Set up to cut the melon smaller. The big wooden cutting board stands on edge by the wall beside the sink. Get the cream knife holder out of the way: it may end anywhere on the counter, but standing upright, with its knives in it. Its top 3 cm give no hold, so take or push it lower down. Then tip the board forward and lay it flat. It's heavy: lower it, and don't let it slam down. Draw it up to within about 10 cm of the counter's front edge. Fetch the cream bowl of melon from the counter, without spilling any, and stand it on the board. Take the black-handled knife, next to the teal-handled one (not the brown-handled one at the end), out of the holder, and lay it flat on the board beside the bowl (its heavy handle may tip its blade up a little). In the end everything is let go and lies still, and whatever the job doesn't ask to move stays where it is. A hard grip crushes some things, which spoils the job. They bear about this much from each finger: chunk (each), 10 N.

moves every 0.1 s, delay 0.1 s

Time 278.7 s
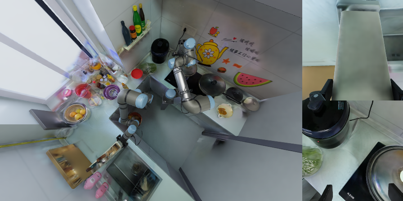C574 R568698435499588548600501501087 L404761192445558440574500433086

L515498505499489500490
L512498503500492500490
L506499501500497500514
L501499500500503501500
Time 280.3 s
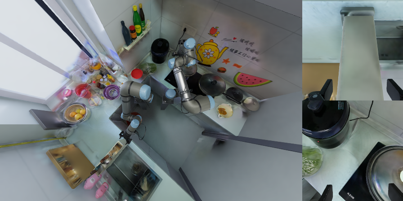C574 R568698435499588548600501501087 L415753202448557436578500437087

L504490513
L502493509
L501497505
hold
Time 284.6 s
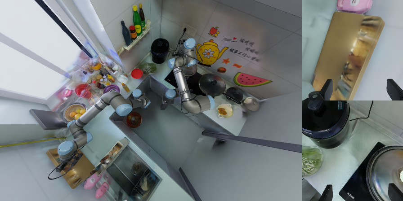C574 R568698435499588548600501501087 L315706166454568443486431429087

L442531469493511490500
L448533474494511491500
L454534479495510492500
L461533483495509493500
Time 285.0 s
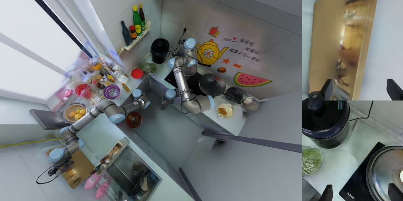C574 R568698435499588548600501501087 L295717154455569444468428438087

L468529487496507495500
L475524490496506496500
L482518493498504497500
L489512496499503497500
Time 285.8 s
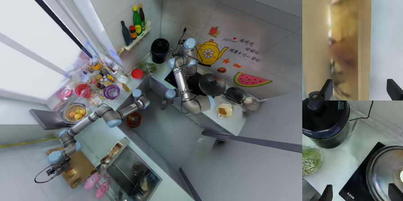C574 R568698435499588548600501501087 L282729148455570445456428446087

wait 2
L498506498
L496511496
L495515494
L495515493
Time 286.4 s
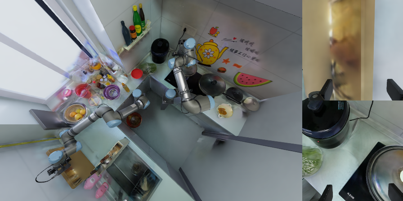C574 R568698435499588548600501501087 L281731148455570445456428446087

L496516494
L496516495
L497516497
L497516497
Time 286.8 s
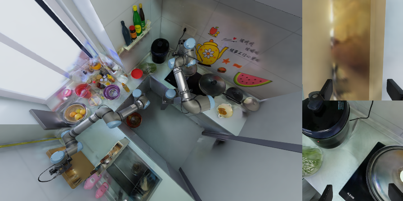C574 R568698435499588548600501501087 L279737146455570445456428446087

L500509500501500500491
L503503502502500500491
L507497507504500500483
L510495510505500499491
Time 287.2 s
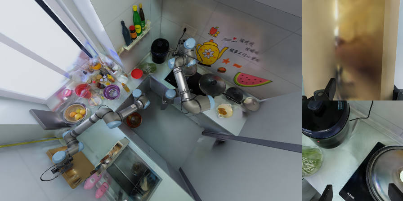C574 R568698435499588548600501501087 L279740146454571446456429445078

L512495512506500499492
L510498509505500499500
L510497510504501500491
L510497511504501499491
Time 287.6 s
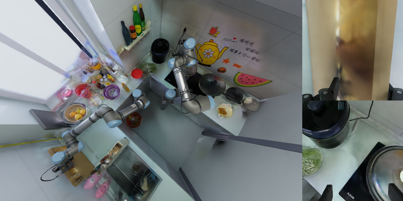C574 R568698435499588548600501501087 L283739150455574450455433441069

L512497513505501499492
L511497512505501499500
L509498509504501500500
L508498509504501499490
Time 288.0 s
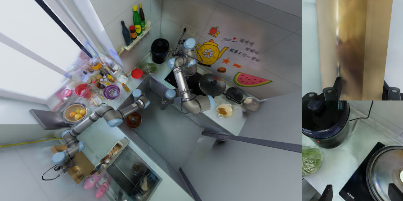C574 R568698435499588548600501501087 L286738154455577456453437438061

L509498510505501499490
L511499513506502498491
L512499513506502498500
L512499513505502498500
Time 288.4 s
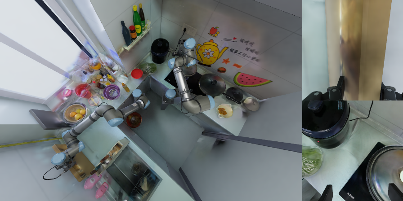C574 R568698435499588548600501501087 L289738158456581462451442435051

L510499510504501499500
L509500510504502499491
L509500510505502498491
L511501513506503497491
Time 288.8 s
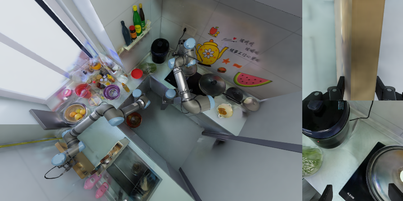C574 R568698435499588548600501501087 L293739162456584467449447433046

L512501513506502497500
L511500513506503498500
L508499508504502499500
L507499508502501499473
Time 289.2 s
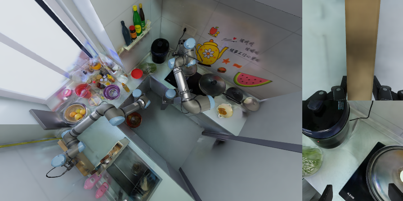C574 R568698435499588548600501501087 L296740167458588476445454430042

L509500509500501499473
L511501511501501499474
L506500508500501500483
L501500504500500501483
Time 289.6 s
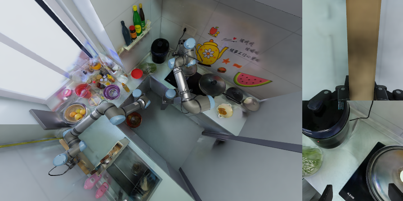C574 R568698435499588548600501501087 L299742170459589478443456430031

L499500502499500501483
L498500503
L498501505499500501490
L498501507498499501490
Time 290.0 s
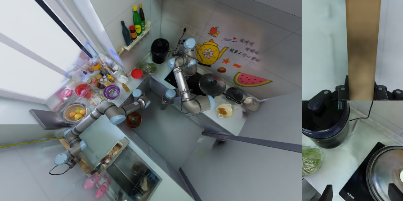C574 R568698435499588548600501501087 L299742171459588477443455431031

L502502510497499502490
L505502513497500503490
L507501514497500503490
L507501514497500503490
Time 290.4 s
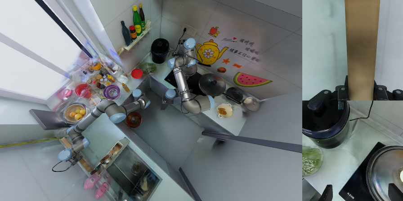C574 R568698435499588548600501501087 L300744175457586474445452432031

L507501514496500503490
L505499509497500503490
L504498509
L505498510498500502490
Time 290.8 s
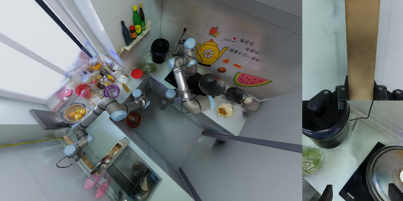C574 R568698435499588548600501501087 L303746179455584471446448434031

L508499514497500502490
L509500514497500503490
L508499513497500503490
L508499513497500503490
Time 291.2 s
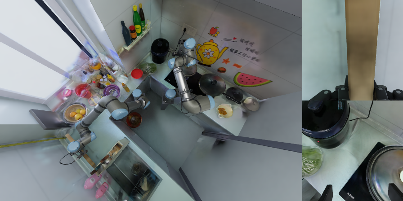C574 R568698435499588548600501501087 L305747183453582468448445435031

L507499513497500503490
L507498512498500502490
L508498511498500502490
L508498511498500502490
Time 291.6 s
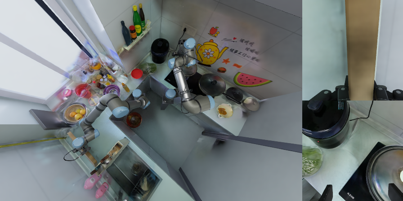C574 R568698435499588548600501501087 L308748188451580466449442437031

L510499512497500503490
L509499512497500503490
L510499512497500503490
L509499512497500503490
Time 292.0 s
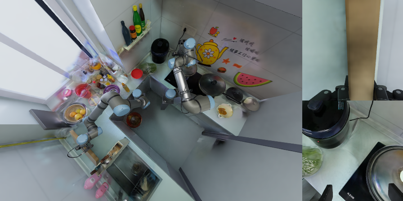C574 R568698435499588548600501501087 L312749192449578464450439438031

L510499512497500503490
L508498510498500502490
L508497510498500502490
L508498511
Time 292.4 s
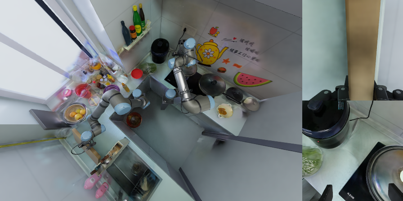C574 R568698435499588548600501501087 L315751197447576462451437440031

L509498512497500502490
L509498512497500502490
L510498512497500503490
L510498512498500503490
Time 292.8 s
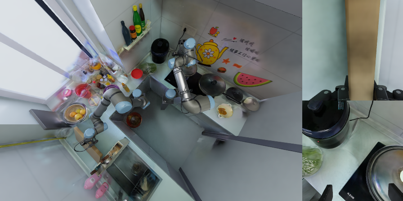C574 R568698435499588548600501501087 L319752201446574460452434441031

L509498512498500503490
L506498509
L507498509
L508499509498500502490
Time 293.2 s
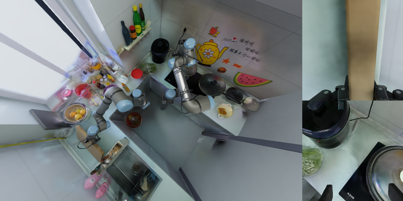C574 R568698435499588548600501501087 L322753205445573459454432443031

L510500512497500503490
L509500512497500503490
L509499512497500503490
L509500512497500502490
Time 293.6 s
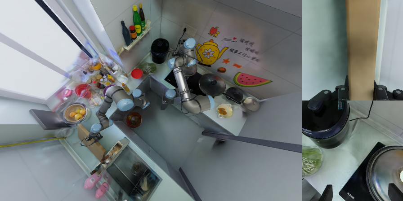C574 R568698435499588548600501501087 L325754209443570457455430444031

L509500511497500503490
L507499509498500502490
L507501509497500503490
L507502510497500503490
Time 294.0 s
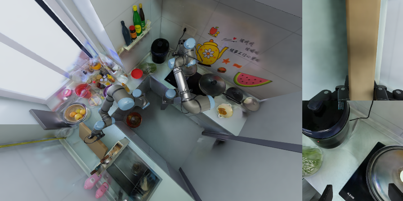C574 R568698435499588548600501501087 L329755213442568455457427446031

L509504511496500504490
L509504510496500504490
L508504510496500504490
L508504510496500504490
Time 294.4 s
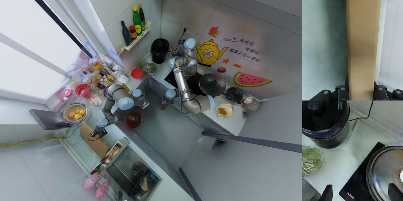C574 R568698435499588548600501501087 L332758217439563452460424450031

L508505511496500503490
L507508509495500504490
L506509508495500504490
L505511507494500505490
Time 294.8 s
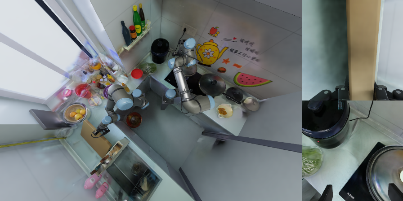C574 R568698435499588548600501501087 L335760221437558449463419454031

L506511507494500505490
L506512507494500505490
L506511507495500505490
L504507505496500504490
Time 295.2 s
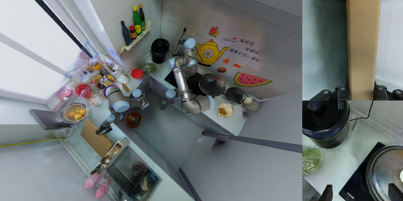C574 R568698435499588548600501501087 L337765224434551445468414460031

L501508506497500502514
L499508508498500501513
L498509509498501501513
L500510507499501501517
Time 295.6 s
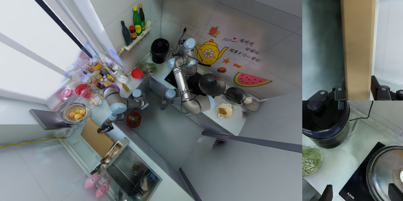C574 R568698435499588548600501501087 L337768226432547443470412463042

L502513505499501500511
L503515505499500499510
L502512503
L502512503499500499509
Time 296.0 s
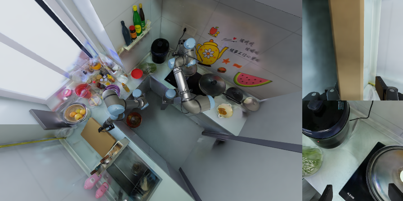C574 R568698435499588548600501501087 L338773228432547443469412464056

L502513503500501499509
L502515504500501498508
L502513504
L502514503500500498506
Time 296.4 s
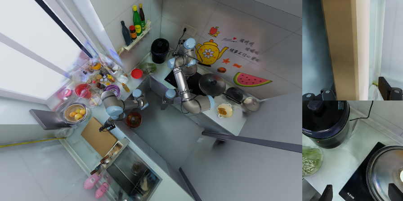C574 R568698435499588548600501501087 L339778229433548444467412465065

L502515502500500498507
L501516502500500498506
L501515502
L501515503500501498500
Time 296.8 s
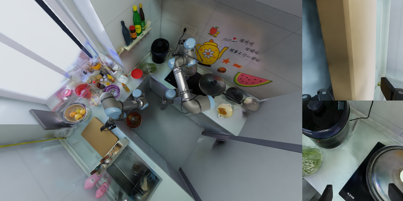C574 R568698435499588548600501501087 L339784230434550444465413465072

L502515503501501497500
L502514503501501496500
L506512503501500495500
L509510504501500494500
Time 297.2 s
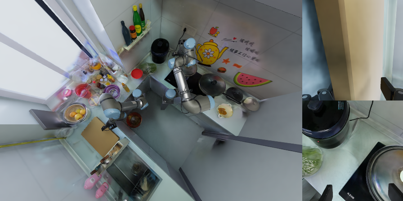C574 R568698435499588548600501501087 L340789231435553445461415464071

L510506505501500496500
L507502506
L506500507
L505499508
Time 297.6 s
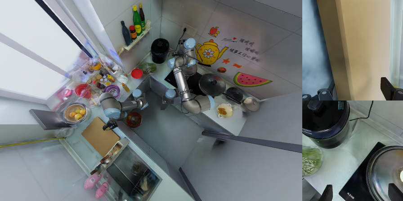C574 R568698435499588548600501501087 L343792233438556446457417463071

L507499509
L507499509
L505498506
L505494506
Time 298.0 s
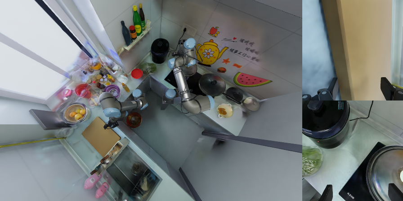C574 R568698435499588548600501501087 L346792237438556446457417463071

L506491508
L506492507
L503490504
L503489503
